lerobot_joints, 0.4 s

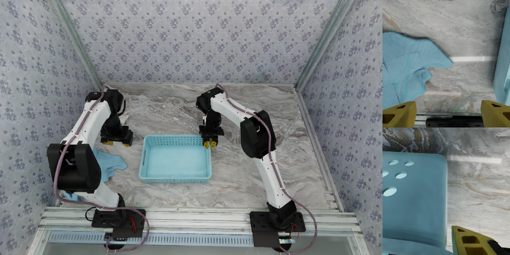R joints 33 135 118 -90 -18 27, 296 -48 72, -41 9 -91, 3 -99 -12, 7. L joints -1 90 77 -81 -4 3, 255 320 154, -7 7 -99, -3 -100 -7, 55. Camera -180 8 902, 57 2 -82, 2 -100 -1
{"right_j1.pos": 33.2, "right_j2.pos": 135.1, "right_j3.pos": 117.9, "right_j4.pos": -90.1, "right_j5.pos": -17.8, "right_j6.pos": 27.5, "right_grip.pos": 8, "left_j1.pos": -0.8, "left_j2.pos": 89.6, "left_j3.pos": 77.1, "left_j4.pos": -80.9, "left_j5.pos": -4.0, "left_j6.pos": 2.9, "left_grip.pos": 59}

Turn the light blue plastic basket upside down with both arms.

{"right_j1.pos": 33.2, "right_j2.pos": 135.1, "right_j3.pos": 117.9, "right_j4.pos": -90.1, "right_j5.pos": -17.8, "right_j6.pos": 27.5, "right_grip.pos": 0, "left_j1.pos": -9.0, "left_j2.pos": 106.6, "left_j3.pos": 91.8, "left_j4.pos": -87.7, "left_j5.pos": 8.4, "left_j6.pos": -6.9, "left_grip.pos": 50}
